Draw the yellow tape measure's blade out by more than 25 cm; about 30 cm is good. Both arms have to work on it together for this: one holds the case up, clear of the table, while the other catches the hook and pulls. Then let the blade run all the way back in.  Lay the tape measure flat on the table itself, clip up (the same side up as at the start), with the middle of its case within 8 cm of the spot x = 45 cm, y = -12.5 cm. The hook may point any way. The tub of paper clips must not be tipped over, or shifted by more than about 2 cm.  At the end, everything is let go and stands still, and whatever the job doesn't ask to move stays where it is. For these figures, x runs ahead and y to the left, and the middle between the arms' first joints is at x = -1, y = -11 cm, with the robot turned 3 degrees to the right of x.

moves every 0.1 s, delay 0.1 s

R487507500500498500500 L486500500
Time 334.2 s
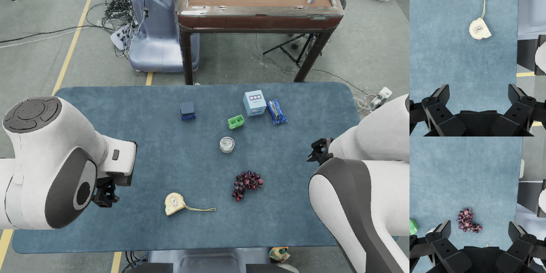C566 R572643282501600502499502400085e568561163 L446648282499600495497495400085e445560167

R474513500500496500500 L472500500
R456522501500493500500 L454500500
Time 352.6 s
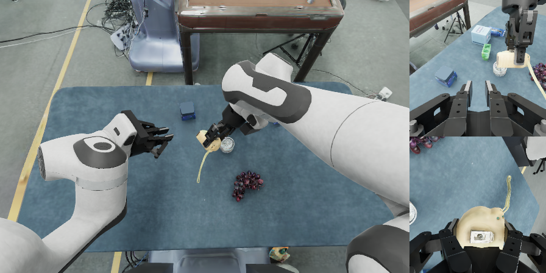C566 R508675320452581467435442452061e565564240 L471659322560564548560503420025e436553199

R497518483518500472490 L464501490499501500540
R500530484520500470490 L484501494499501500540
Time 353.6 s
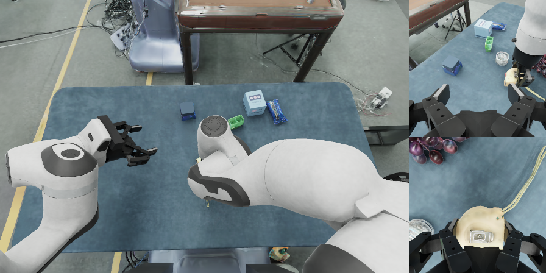C566 R507711311500600500419500441061e553568243 L460659319560564547559503419085e433554195

R500516502
R499508501
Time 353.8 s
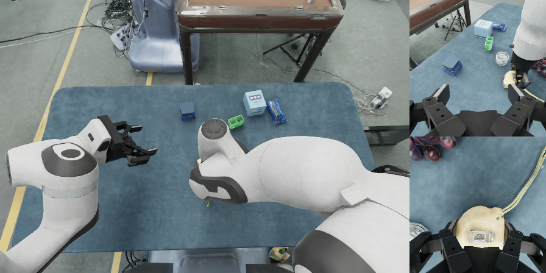C566 R508715312500600500419500441061e552570246 L460659319560564547559503420085e433554195

R499502501
hold
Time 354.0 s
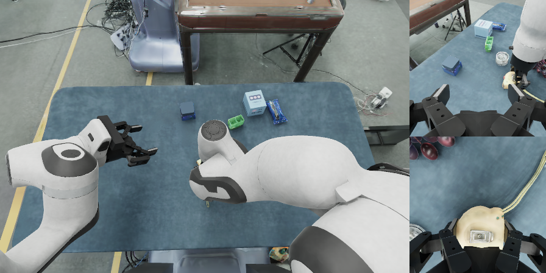C566 R507716312500600500419500441061e551570246 L460659319560564547559503420085e433554195

hold
R499501500501500500524
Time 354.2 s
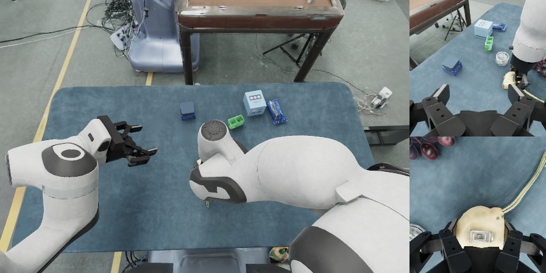C566 R507716312500600500419500441061e551570246 L460659319560564547559503420085e433554195

R499501500501500500524
R500500500500500500524
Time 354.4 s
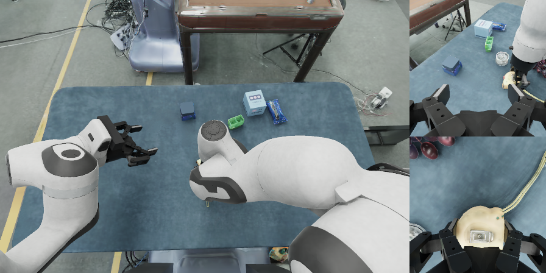C566 R507716312500600501419500441064e551570246 L460659319560564547559503420085e433554195

R501499500500500500518
R501486500500500500510
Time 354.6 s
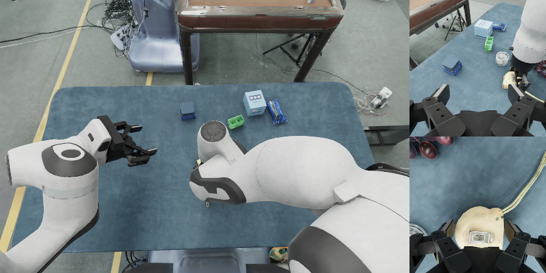C566 R507717312500600501419500441079e551570246 L460659319560564547559503420085e433554195

R500474499
R500458498
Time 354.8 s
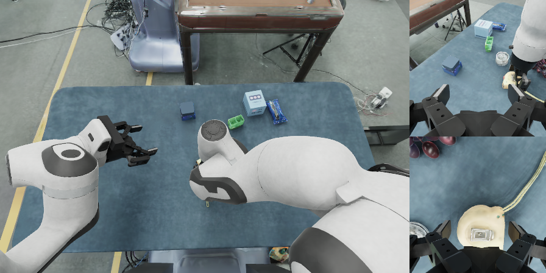C566 R507712313500600501419501441085e552568243 L460659319560564547559503420085e433554195

R500454497
R500459497
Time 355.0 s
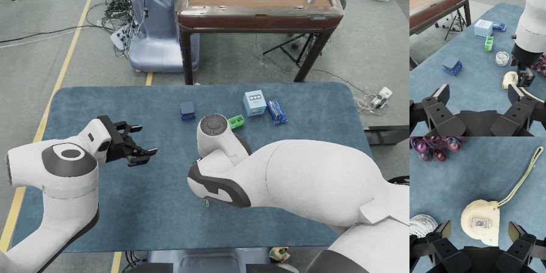C566 R507705313500600501419501441085e554565239 L460659319560564547559503420085e433554195

R500466497
R500483497
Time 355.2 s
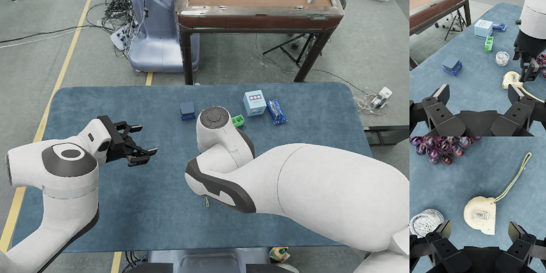C566 R507697312500600501419501441085e555562234 L460659319560564547559503420085e433554195

R500495498
R500503499
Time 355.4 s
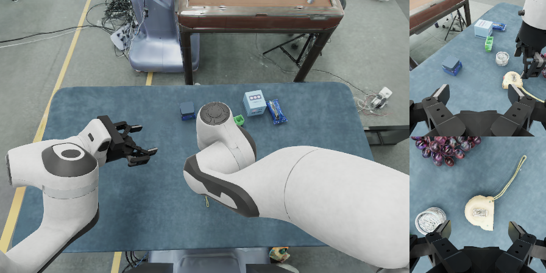C566 R507693312500600501419501441085e556561232 L460659319560564547559503420085e433554195

hold
hold
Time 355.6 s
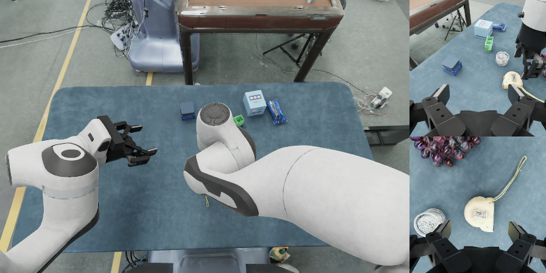C566 R507694312500600501419501441085e556561232 L460659319560564547559503420085e433554195

hold
hold
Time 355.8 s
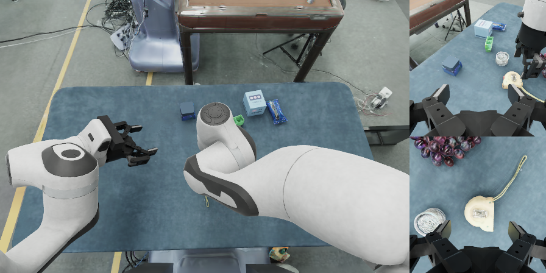C566 R507694312500600501419501441085e556561232 L460659319560564547559503420085e433554195

hold
hold
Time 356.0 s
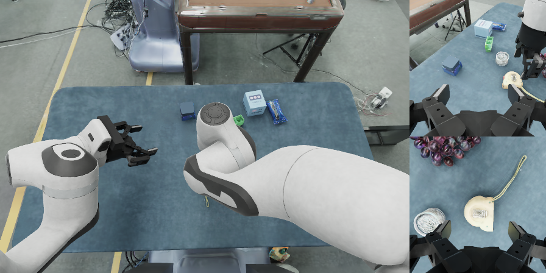C566 R507694312500600501419500441085e556561232 L460659319560564547559503420085e433554195

hold
hold
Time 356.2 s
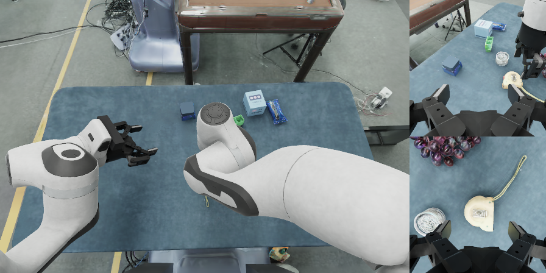C566 R507694312500600501419500441085e556561232 L460659319560564547559503420085e433554195

hold
hold
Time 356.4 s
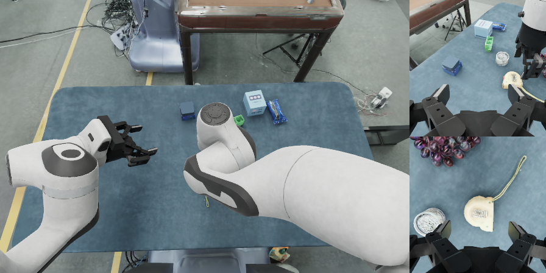C566 R507694312500600501419500441085e556561232 L460659319560564547559503420085e433554195

hold
hold
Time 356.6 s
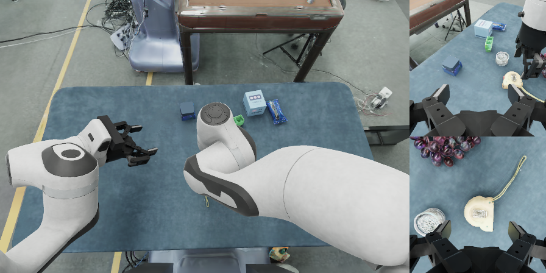C566 R507694312500600501419500441085e556561232 L460659319560564547559503420085e433554195

hold
hold
